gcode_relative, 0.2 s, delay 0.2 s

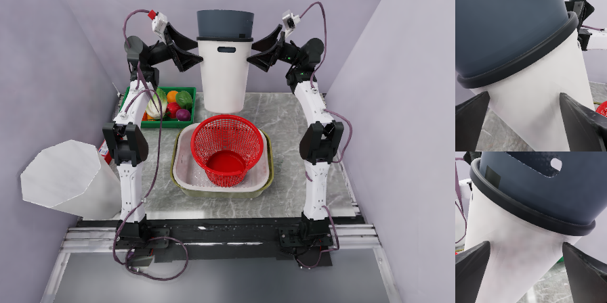R 552 -101 418, 21 95 23, 98 -20 -7, 87. L 549 93 421, 22 -95 22, -97 -22 4, 84. Camera -124 7 864, 51 -3 -86, -2 -100 2

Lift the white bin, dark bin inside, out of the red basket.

T1 G91 G1 X10.5 Y-0.8 Z-21.1 A-1.0 B0.3 C-0.3 S85.4
T2 G91 G1 X9.3 Y-2.0 Z-21.9 A0.9 B0.1 C0.4 S83.1
